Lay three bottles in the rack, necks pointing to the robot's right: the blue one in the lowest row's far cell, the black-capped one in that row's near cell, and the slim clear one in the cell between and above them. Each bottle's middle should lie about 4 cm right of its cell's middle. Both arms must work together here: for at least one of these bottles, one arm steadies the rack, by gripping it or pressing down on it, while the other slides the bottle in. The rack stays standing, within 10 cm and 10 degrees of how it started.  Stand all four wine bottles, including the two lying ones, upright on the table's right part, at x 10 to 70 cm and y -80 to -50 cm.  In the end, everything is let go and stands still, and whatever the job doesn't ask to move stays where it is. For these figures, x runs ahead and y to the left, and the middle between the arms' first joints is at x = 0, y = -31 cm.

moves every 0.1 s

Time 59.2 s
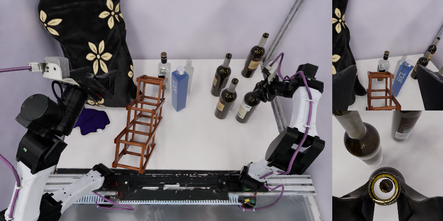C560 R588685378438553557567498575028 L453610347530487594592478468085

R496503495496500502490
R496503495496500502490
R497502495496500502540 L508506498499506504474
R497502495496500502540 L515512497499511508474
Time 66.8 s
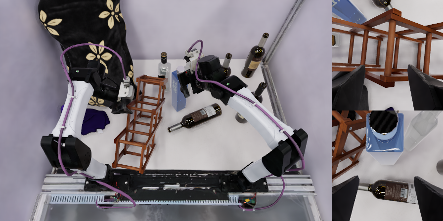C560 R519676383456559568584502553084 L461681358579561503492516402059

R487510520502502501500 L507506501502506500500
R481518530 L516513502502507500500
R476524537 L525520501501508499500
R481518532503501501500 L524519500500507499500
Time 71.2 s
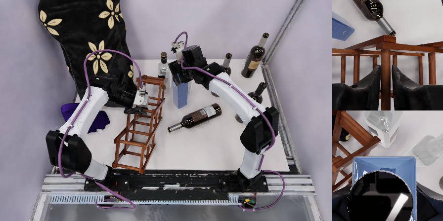C560 R509682400459562567586501551059 L475690356580560494482516403012

R499490499502499502490
R498496501
R498501502
R498503502
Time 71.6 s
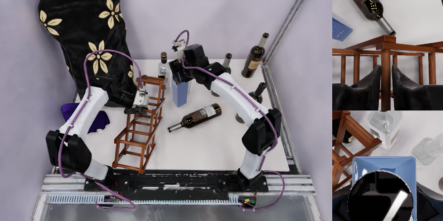C560 R509680399458560568585502552059 L475690356580560494482516403012

R498503502
R498503502
R499503502
R499503502
R499503502
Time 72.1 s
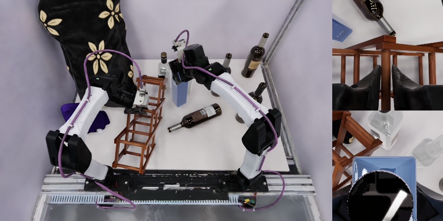C560 R509679399457560568585502552059 L475690356580560494482516403012

R501502498498503504490
R503501495497507509490
R509502486494511515490
R515502478492514519490
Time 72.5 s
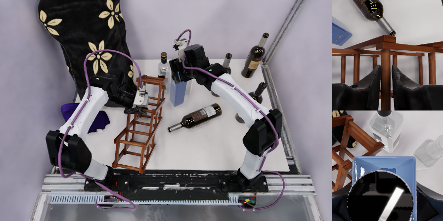C560 R509679398456557569587508549059 L475690356580560494482516403012

R523502470490516522490
R526500469490518523490
R526501471491519524490
R524505472490519524490
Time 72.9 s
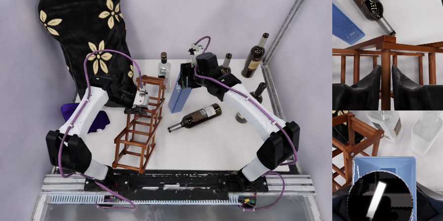C560 R516677389456554572590527534059 L475690356580560494482516403012

R523510473489518525490
R523514473488518525490
R523516473488518525490
R522516473488518525490
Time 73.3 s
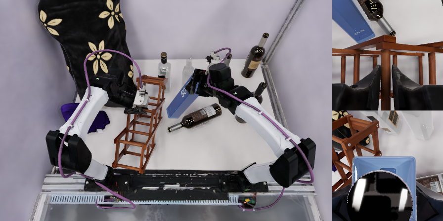C560 R524679381458551575587546517059 L475690356580560494482516403012

R520516474489517526490
R519517475489517526490
R518520477488517526490
R517521478488517526490
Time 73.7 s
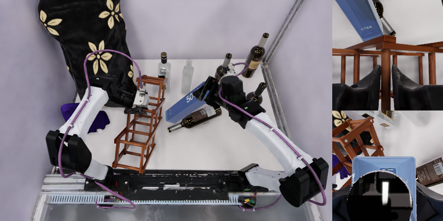C560 R531681373460548578578563501059 L475690356580560494482516403012

R516523480488517527490
R515525482488516527490
R514527485488516528490
R512528488488516528490
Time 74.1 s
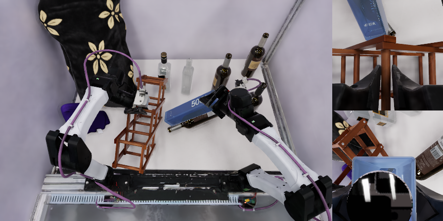C560 R538687367463546581563576485059 L475690356580560494482516403012

R511530490487515528490
R509530491487515529490
R509530492488515529490
R508531493488515529490
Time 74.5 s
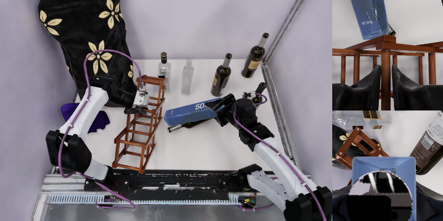C560 R543694364466546582543585470059 L475690356580560494482516403012

R506531493489515529490
R506531494489515530490
R505530495489515530490
R505529496489515531490
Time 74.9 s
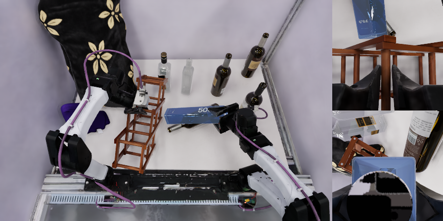C560 R546703361469547583521588458059 L475690356580560494482516403012

R502527497490515531490
R501527496490515531490
R499527495491514528490
R498526495491513524490
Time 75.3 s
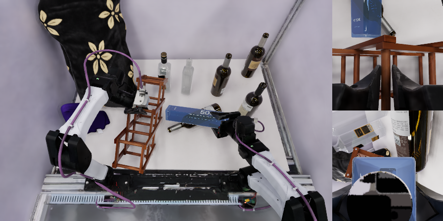C560 R548711360471547583497586450059 L475690356580560494482516403012

R498523495492511520490
R499517497494509515490
R500516497495507511490
R501517496495505508490
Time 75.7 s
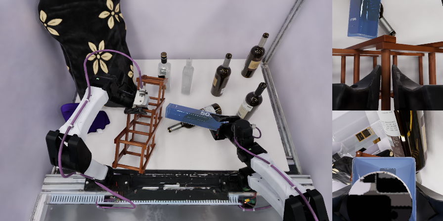C560 R547714359471547583487584448059 L475690356580560494482516403012

R501520495494504506490
R500523493493503505490
R500524493493503504490
R500524492493503504490
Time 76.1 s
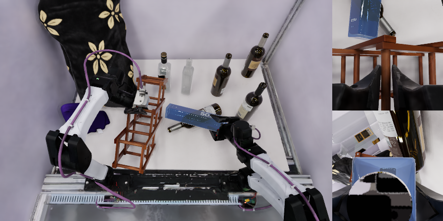C560 R547715359471548583486584447059 L475690356580560494482516403012

R501526491492503503490
R502526492492503503490
R503525492492503503490
R503525492492503503490
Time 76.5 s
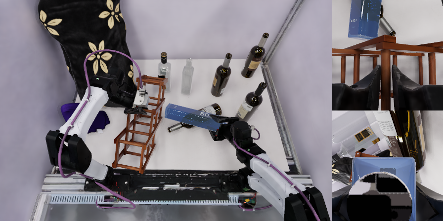C560 R547715359471547583485584447059 L475690356580560494482516403012

R503525492492503503490
R503525492492503503490
R503525492492503503490
R503524492492502502490
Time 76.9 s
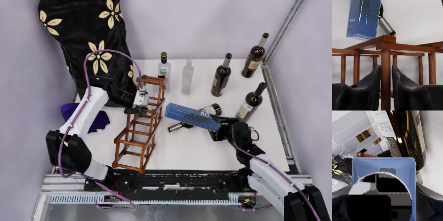C560 R547716359471546584481583447059 L475690356580560494482516403012

R503521492493501500490
R503520492493500498490
R503519492493500496490
R503518492493500496490
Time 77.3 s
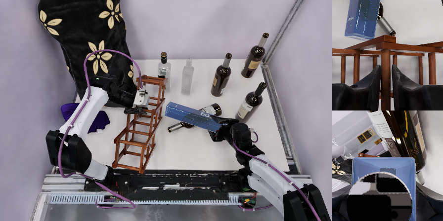C560 R547717359471546584478582447059 L475690356580560494482516403012

R503517492494500496490
R502517492494499496490
R502517492494499496490
R502516492494499496490
R502515493494499496490
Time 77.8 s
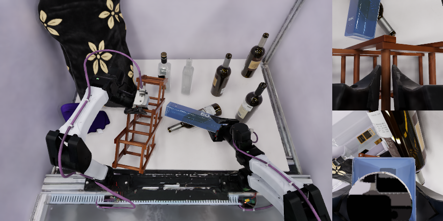C560 R547717358470546584477582447059 L475690356580560494482516403012

R502515493494499496490
R502515494495499496490
R502512495496499496490
R502510495497499497490
R502510496497499497490
R502510496497499497490
R501509496497499497490
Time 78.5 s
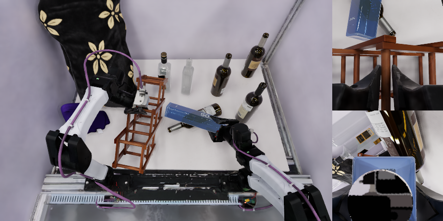C560 R547717358470547583478582447060 L475690356580560494482516403012

R501509496497499497490
R501509496497500497490
R501508497497500498490
R502508497497500498490
